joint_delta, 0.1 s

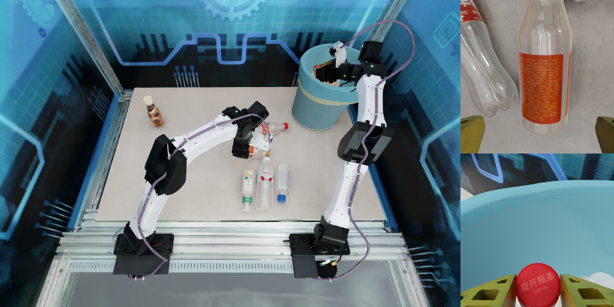R joints -16 142 147 -46 -48 -31, 616 -346 255, 68 59 -43, 64 -76 -3, 29. L joints -47 128 115 -58 -8 57, 364 -52 108, 32 -11 -94, -92 21 -33, 80. Camera -116 0 852, 50 0 -86, 0 -100 -1

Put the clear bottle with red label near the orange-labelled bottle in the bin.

R499500500501503498471 L500500500500500500501
